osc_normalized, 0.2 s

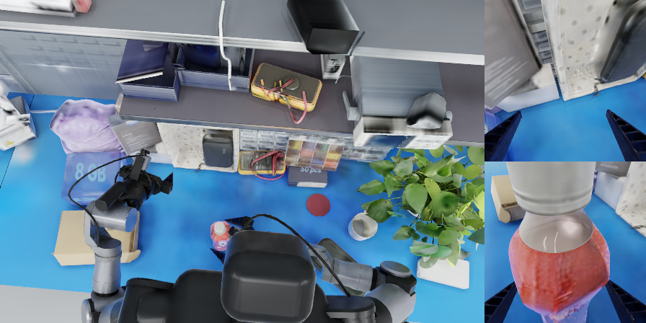R 259 102 96, 31 85 -42, 94 -34 0, 103. L 437 324 192, 79 -19 -59, -27 -96 -4, 103. Camera -11 15 1320, 40 3 -91, 8 -100 1

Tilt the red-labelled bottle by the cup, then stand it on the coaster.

[0.008, 0.021, -0.009, 0.000, 0.000, 0.000, -1.00, 0.000, 0.000, 0.000, 0.000, 0.000, 0.000, -1.00]
